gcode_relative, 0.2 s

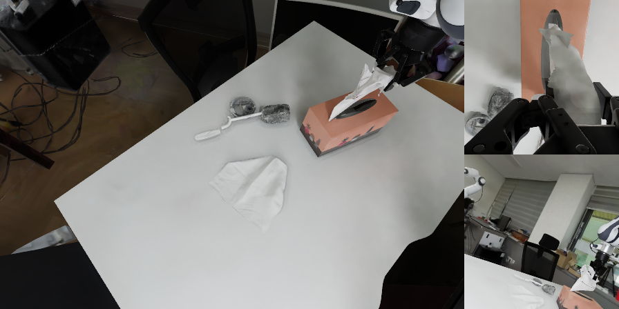R 617 -149 262, 3 2 -100, -98 22 -2, 46. Camera 497 403 722, 35 -27 -89, -61 -79 0

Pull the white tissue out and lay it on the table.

G91 G1 X0.0 Y0.2 Z24.1 A-0.1 B-0.2 C-0.1 S6.0
